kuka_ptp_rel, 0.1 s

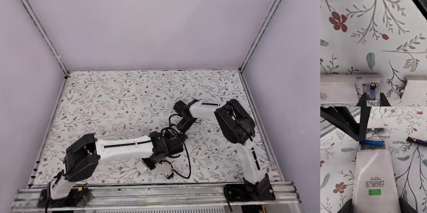R joints 35 133 85 -49 -56 -98, 235 -58 20, -53 64 -56, 77 64 1, 54. L joints -72 126 98 -64 -8 66, 147 12 43, 14 7 -99, -65 76 -3, 15. Camera -116 -2 889, 55 -2 -83, -3 -100 1

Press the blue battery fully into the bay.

R: GRIP(13.6)
L: PTP_REL {A1 0.01, A2 0.09, A3 0.09, A4 -0.10, A5 -0.07, A6 -0.05}
L: GRIP(14.5)
